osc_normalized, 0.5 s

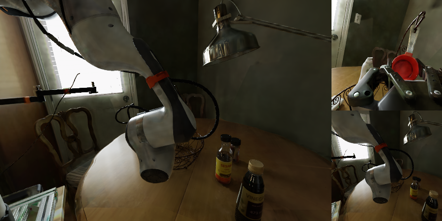R 580 116 264, 67 72 18, 67 -69 27, 53. Camera 240 -380 450, 51 81 -28, 84 -54 -4

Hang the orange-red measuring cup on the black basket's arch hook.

[-0.020, -0.022, -0.003, -0.004, 0.002, 0.001, -0.99]
